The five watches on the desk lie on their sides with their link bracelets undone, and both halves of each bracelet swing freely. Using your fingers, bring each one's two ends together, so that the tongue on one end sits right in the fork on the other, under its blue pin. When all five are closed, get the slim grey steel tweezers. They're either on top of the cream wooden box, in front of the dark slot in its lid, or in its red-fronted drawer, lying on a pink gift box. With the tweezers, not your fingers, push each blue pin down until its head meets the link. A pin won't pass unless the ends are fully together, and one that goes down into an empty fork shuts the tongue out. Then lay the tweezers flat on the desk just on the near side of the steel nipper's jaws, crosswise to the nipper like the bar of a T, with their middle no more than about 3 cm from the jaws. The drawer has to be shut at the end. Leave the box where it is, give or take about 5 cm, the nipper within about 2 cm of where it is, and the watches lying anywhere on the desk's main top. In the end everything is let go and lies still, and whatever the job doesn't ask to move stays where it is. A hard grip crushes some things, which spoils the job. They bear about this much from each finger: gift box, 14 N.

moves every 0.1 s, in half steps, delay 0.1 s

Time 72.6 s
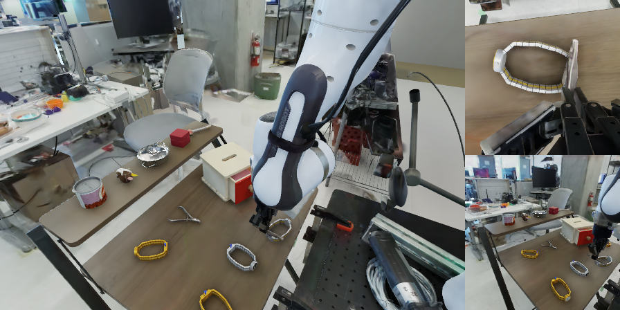C534 R521646370500600500441500419008e560482336

R497502501
hold
hold
hold
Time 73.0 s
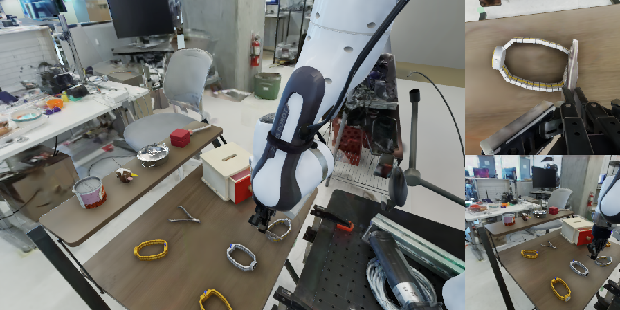C534 R520647370500600500442500419008e559483336

hold
R508498496497502497492
R513494491495502494492
R505470489497500495492
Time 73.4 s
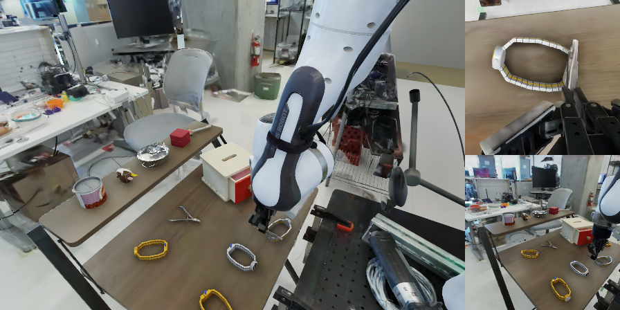C534 R520647370500600500441500419008e559483336

R498444487497498495492
R472436477497492495492
R447430469497488497492
R432432464497486497492
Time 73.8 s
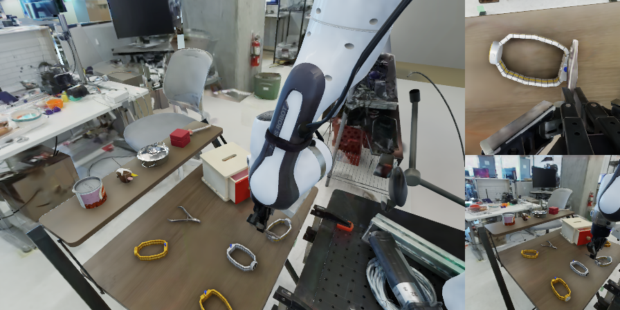C534 R516643369500600500444499417008e559481334

R426440462499486496492
R425450464499486496492
R436458470500490494492
R443466474500492494492
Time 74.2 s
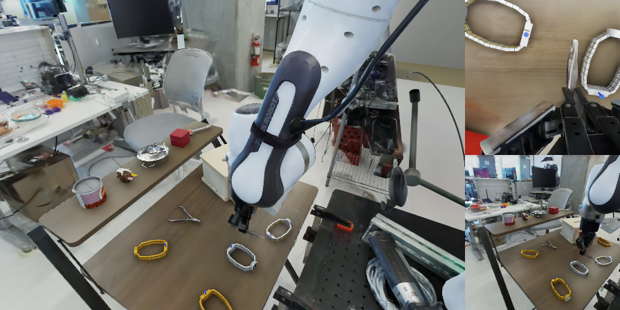C534 R505639364498600499451498413008e558480329

R451472481500494494492
R460478488502494494492
R473484492502496492492
R483496493502498492492
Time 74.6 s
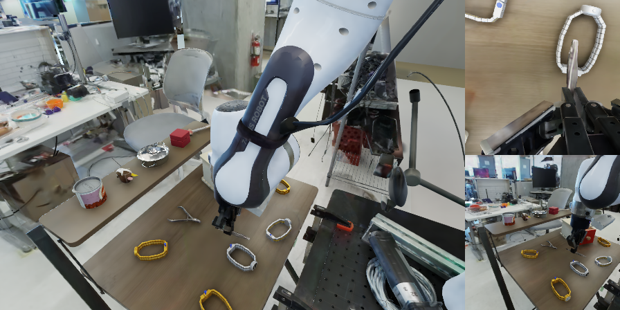C534 R495636360497600499456498410008e556480326

R489502495500498492492
R492506498500498492492
R494506498500498492492
R497502497502500494492
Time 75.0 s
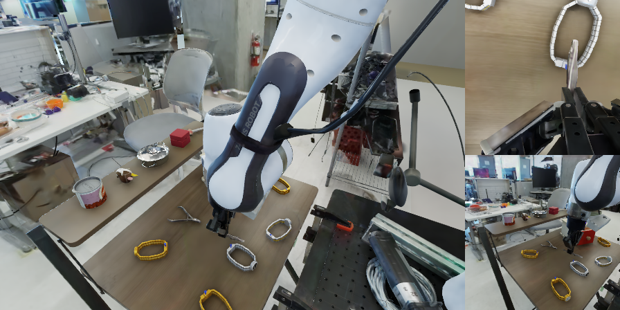C534 R492638359497600499458498409008e555482326

R499504496500500494492
R501504496502500494492
R503504497
hold
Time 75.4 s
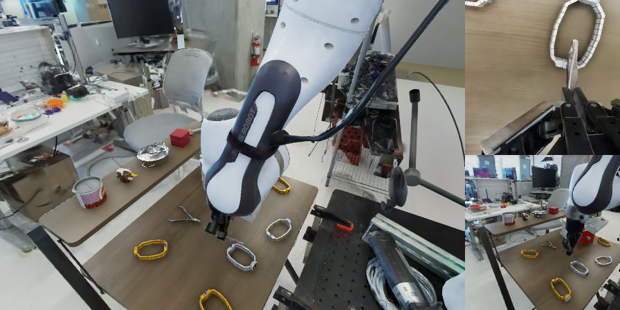C534 R492640359498600499458498409008e553484326

R501494498
R501490498
R500488500
R501488498
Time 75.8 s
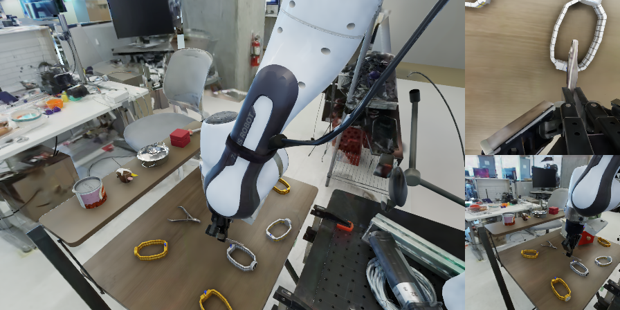C534 R492641359499600499459498409008e552485327

R501488498
R503488499
R504488499
R506488502
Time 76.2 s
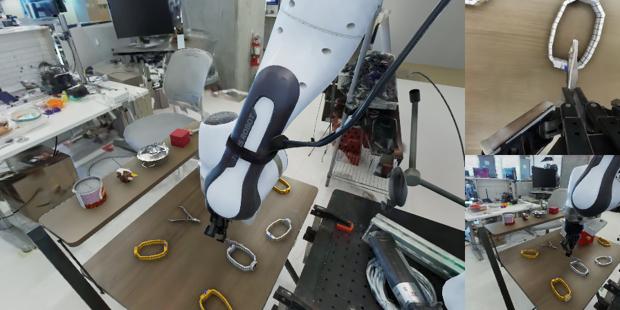C534 R491641359499600500459499409008e552485326

R508490502
R506490500
R507492498
R505494497
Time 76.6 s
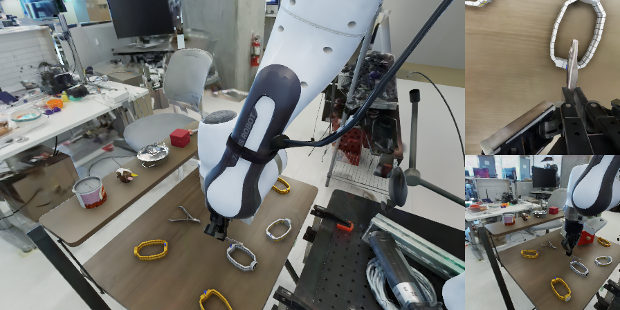C534 R492640359500600500458500409008e552484326

R503498497
R503500497
R505502497
R505502497
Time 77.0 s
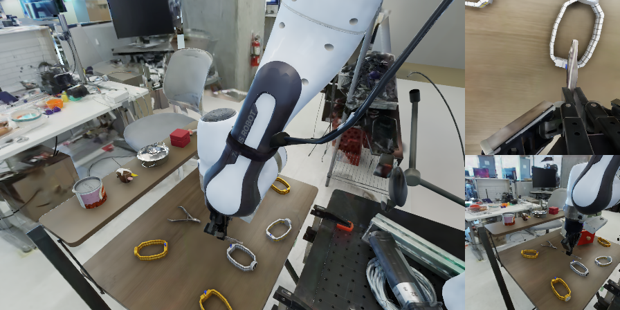C534 R492640359500600500458500409008e553484326

hold
hold
hold
hold
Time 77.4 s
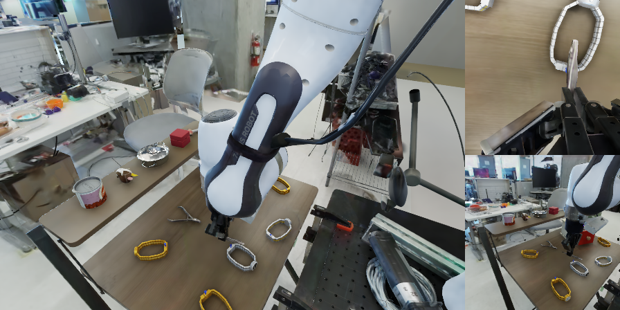C534 R492640359501600500458500409008e553484326

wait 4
R496506501
R495512503
R495518503
R495522503
R494526505
R492530504
R492534504
R490536505
R488536505
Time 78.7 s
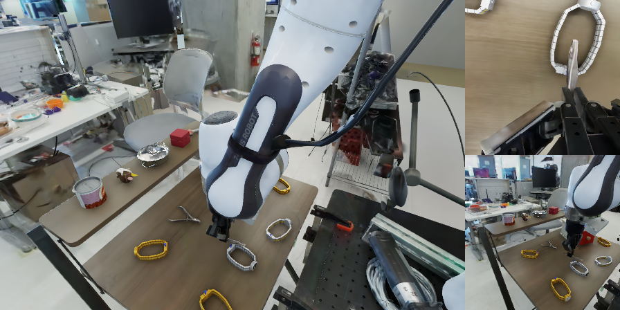C534 R493641359501600500458500409008e552484326

R486536506
R486536506
R484536504
R484532505
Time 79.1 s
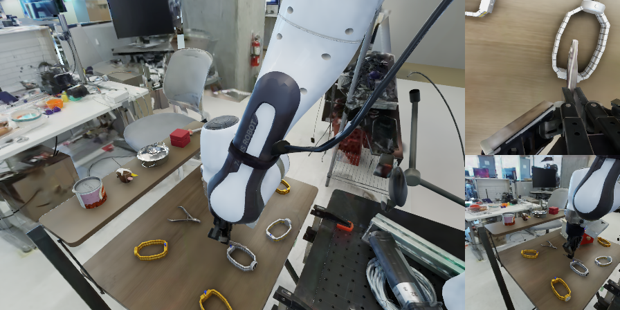C534 R494644359502600500458501409008e551486326

R482528505
R482524505
R482522505
R482522505
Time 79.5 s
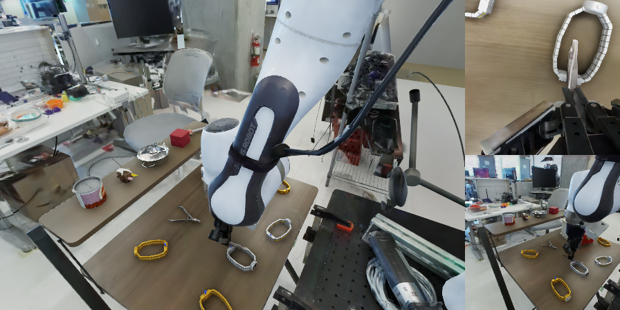C534 R494645359501600500458501409008e551487326

R484520504
R489518503
R494510505
R497504503
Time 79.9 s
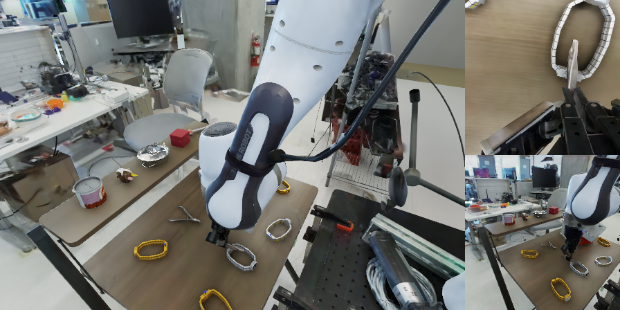C534 R492647359500600500458500409009e549488327

R502504501
R503504499
R504504499
R504504499
R504504499
R505504497
R505504497
R504504499
R504504499
R510500495497500497492
R517496493497500495492
R511470485497498495492
R508444475497496495492
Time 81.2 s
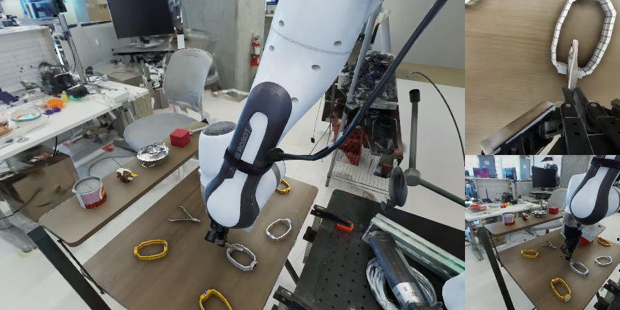C534 R492647359500600500458500409008e549488327

R494436450497490495492
R481430425497484495492
R472428408499480497492
R484438424499484496492
R488444425501484496492
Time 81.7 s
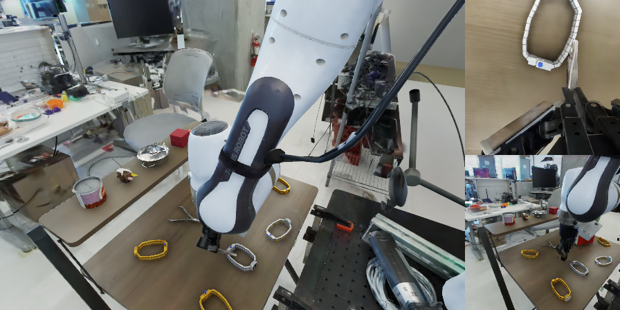C534 R485642349499600499466499406008e550486323

R489448427501484496492
R486450422501484496492
R483452419501486496492
R486454424501488496492
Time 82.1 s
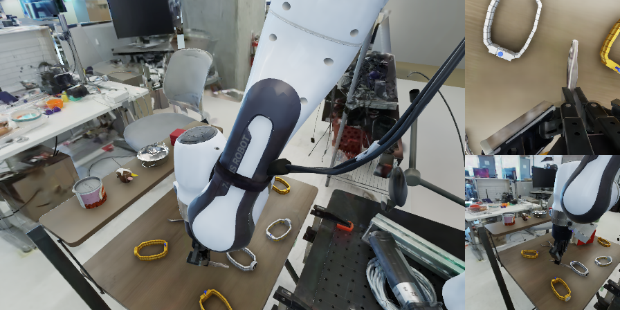C534 R481640338498600499475498403008e549485318

R487456435502490494492
R493458454502492494492
R495468467502494494492
R499474477502496494492
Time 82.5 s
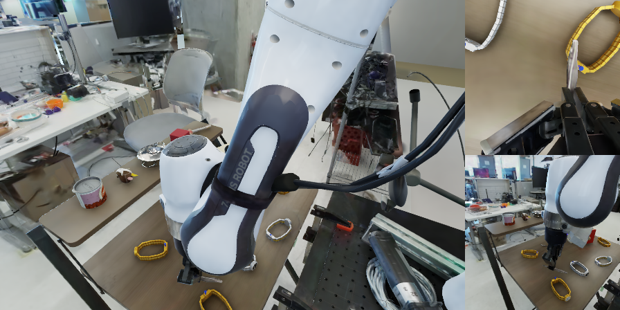C534 R478640330498600499480498402008e549485314

R500480481504496495492
R499484483504496495492
R498486485
R499492489
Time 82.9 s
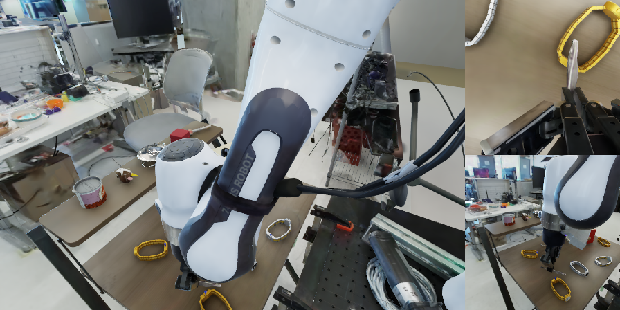C534 R477640328498600499483498401008e548485313

R500496494
R501500498
R501496498
R498490499
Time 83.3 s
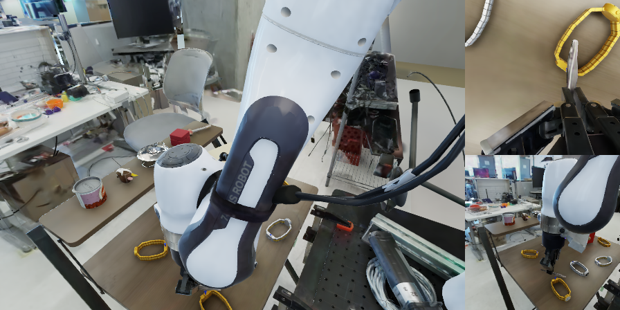C534 R477642327499600499484499401008e547486313

R496484499
R496480499
R496478499
R498478499
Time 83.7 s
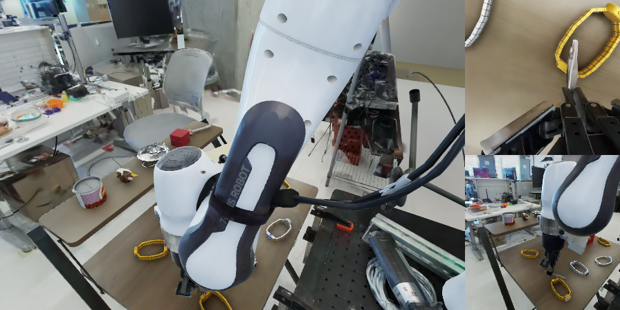C534 R477643327499600499484499401008e547487313

R501480498
R503482499
R506484500
R508486502
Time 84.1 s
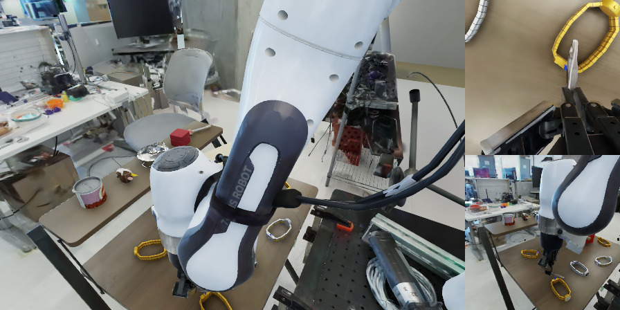C534 R476642326499600500483500401008e547487313

R509490505
R508496502
R508500500
R507502498
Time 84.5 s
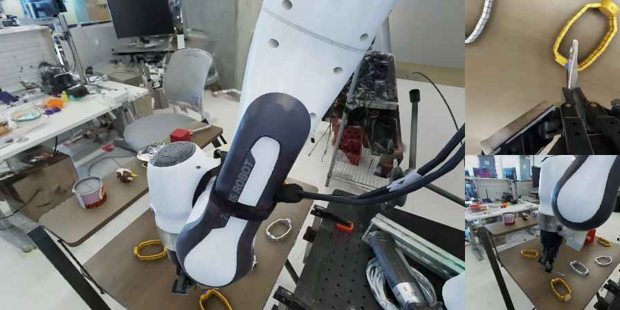C534 R476640327500600500483500401008e548485312

R505502497
hold
hold
hold
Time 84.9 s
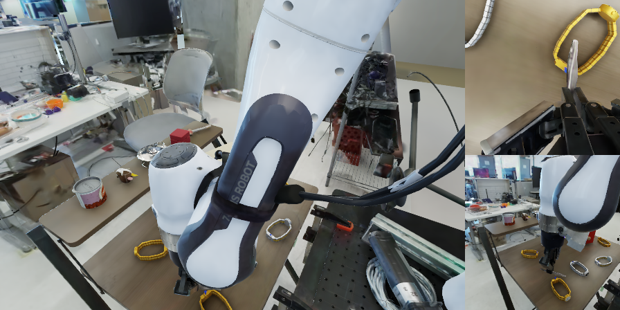C534 R477640326501600500483500401008e548485312

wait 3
R497508503
R495514503
R495518503
R495524503
R495528503
R493532502
R491534503
R489534503
R486536504
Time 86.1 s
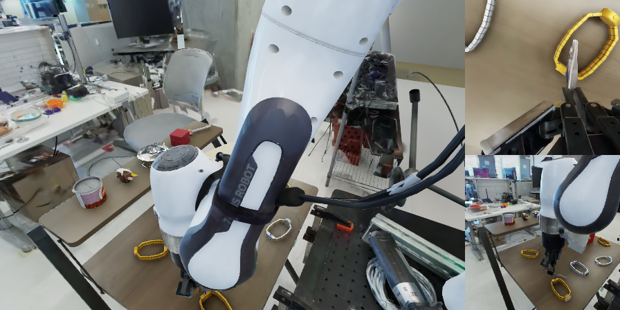C534 R479642326502600500483500401008e547486312

R484536504
R484536504
R484536504
R482532505
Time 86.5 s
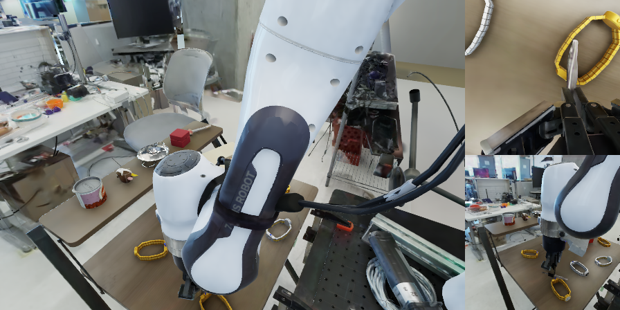C534 R479644326502600500483500401008e546487312

R480528504
R480524504
R480522504
R480522504
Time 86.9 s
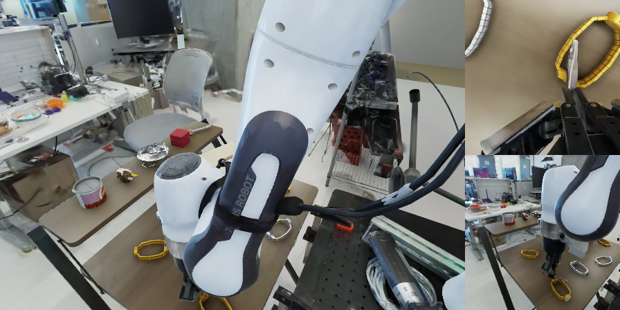C534 R479645326502600500483501401008e546488312

R482520503
R489516503
R494510500
R496504499
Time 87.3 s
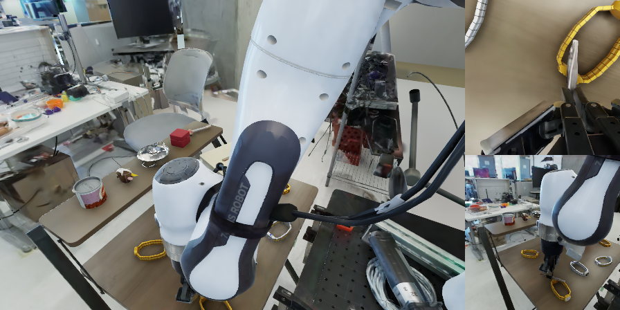C534 R477647327500600501483501401008e544490313

hold
R503504497
R503504497
R503502497
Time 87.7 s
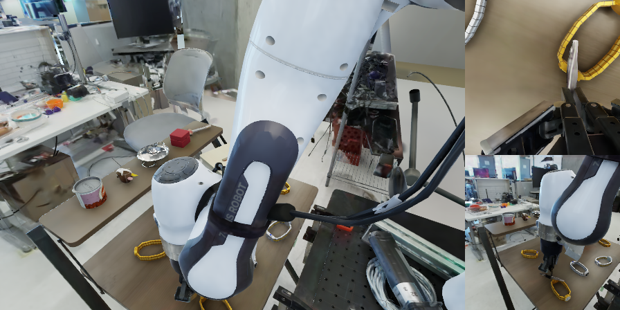C534 R477647327500600501483501401008e544491313

R503502497
R503502497
R503502497
R503502497
R503502497
R510498495499498497492
R516494495497498495492
R510470501499498497492
R504446508
R485438529499496504492
